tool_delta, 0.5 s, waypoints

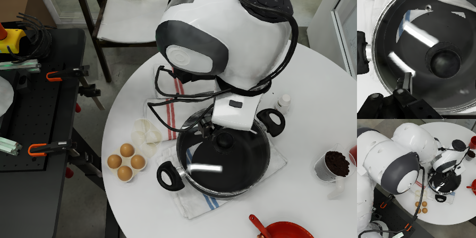R 90 552 258, -4 100 -1, 87 4 49, 73. Camera 765, -2 89 46, 100 2 0

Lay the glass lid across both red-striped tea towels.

R493513565496500499499
